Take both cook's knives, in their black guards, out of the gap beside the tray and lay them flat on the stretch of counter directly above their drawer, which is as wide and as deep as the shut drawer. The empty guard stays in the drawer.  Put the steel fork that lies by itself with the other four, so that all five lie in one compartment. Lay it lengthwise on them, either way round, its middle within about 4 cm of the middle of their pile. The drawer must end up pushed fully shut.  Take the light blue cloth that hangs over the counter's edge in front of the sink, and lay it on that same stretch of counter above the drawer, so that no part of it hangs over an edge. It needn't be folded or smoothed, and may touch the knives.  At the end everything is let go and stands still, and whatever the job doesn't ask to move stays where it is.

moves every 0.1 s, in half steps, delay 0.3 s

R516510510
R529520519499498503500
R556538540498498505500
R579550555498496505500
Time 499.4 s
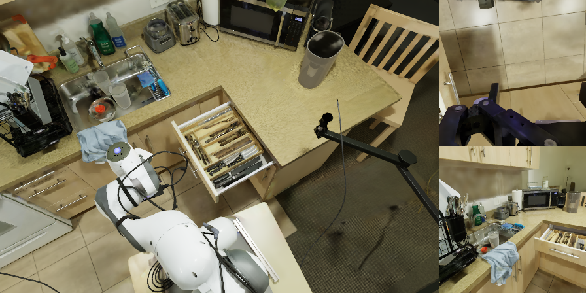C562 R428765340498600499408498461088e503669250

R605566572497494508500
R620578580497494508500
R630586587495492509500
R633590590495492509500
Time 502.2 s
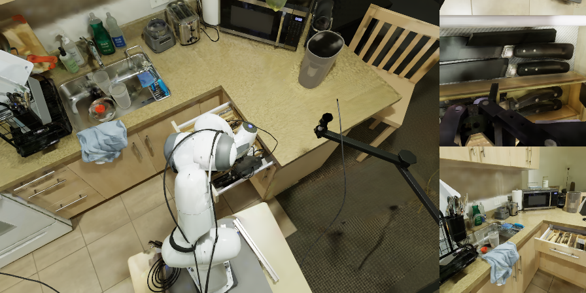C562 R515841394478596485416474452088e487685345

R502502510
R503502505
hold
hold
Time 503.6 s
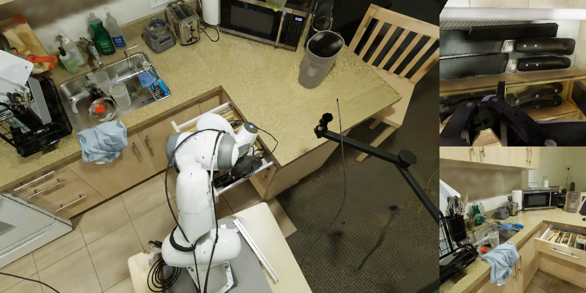C562 R513842395475596486417472452070e489686345

R463508478490500525460
R461508479488500526462
R460510477489500523471
R458514478488500521481
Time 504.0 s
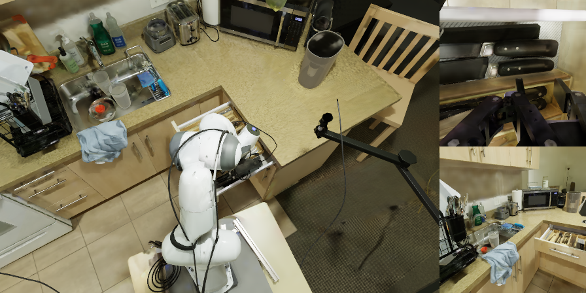C562 R508844392465592482421461453033e491688346

R458518476491498518490
R457522474490498516500
R457524474492500515500
R459524473491500513500
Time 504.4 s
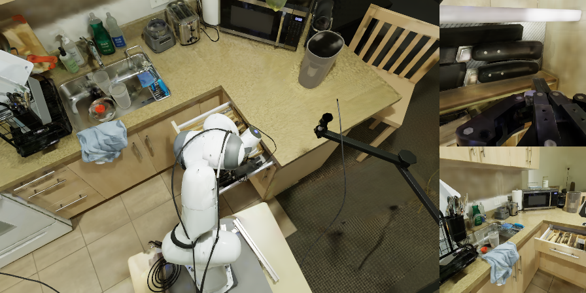C562 R502846388455586477426450455000e494690349

R466522479494500510500
R472520482495500509500
R479520488496500506500
R482520491
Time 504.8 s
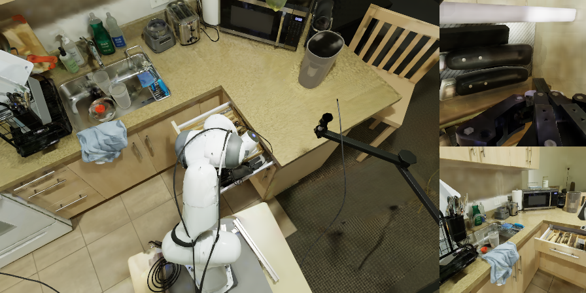C562 R496850385451584475429445456000e494693351

R485520492
R488520493
R493518494
R496514497
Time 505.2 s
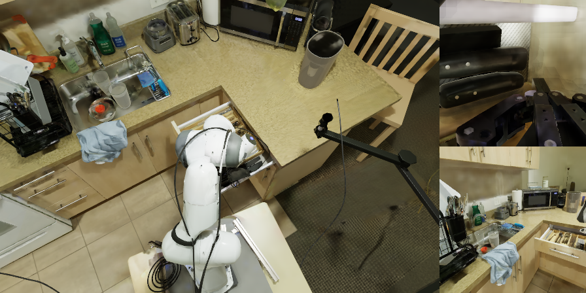C562 R492853383449582473430443457000e494696352

R499512498
R502512499
R501512497
R501512497
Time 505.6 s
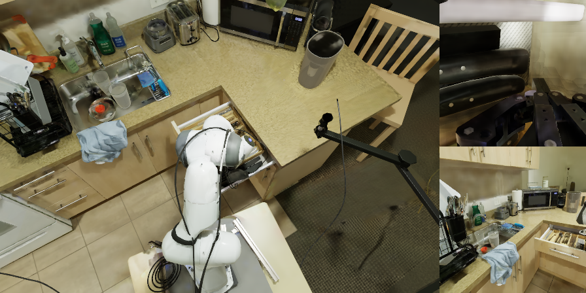C562 R491856383449582473431442457000e494698354

R499510498
R501506497
R502504499
R502504499
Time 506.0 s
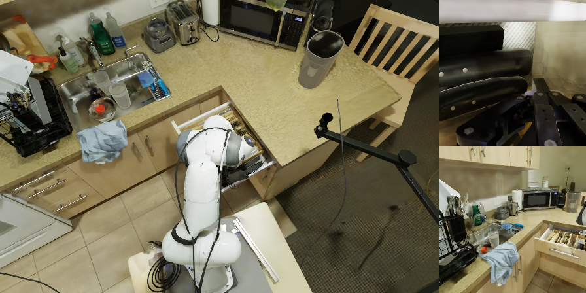C562 R490858383449582473431442457000e494699354

R502504499
R502504499
R502504499
R502504499
R511504504
R519504507
R527504511
R535504514
R538502515
R541502512
